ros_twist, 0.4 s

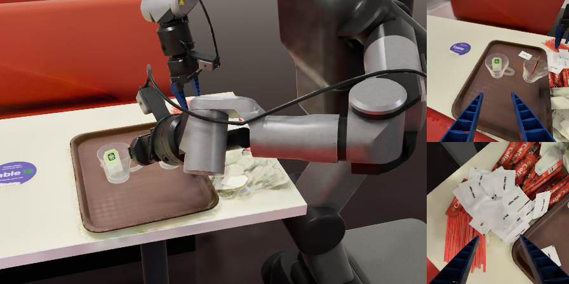R 281 -229 73, -20 19 -96, 61 79 2, 69. L 458 126 169, 30 -79 -53, -93 -36 1, 46. Camera 545 1001 739, -22 -82 -53, -97 26 0

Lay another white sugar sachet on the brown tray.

right_twist: {linear: {x: -0.021, y: -0.009, z: -0.007}, angular: {x: -0.06, y: -0.02, z: 0.20}}
right_gripper: {position: 0.070}
left_twist: {linear: {x: 0.000, y: 0.000, z: 0.000}, angular: {x: 0.00, y: 0.00, z: 0.00}}
left_gripper: {position: 0.047}
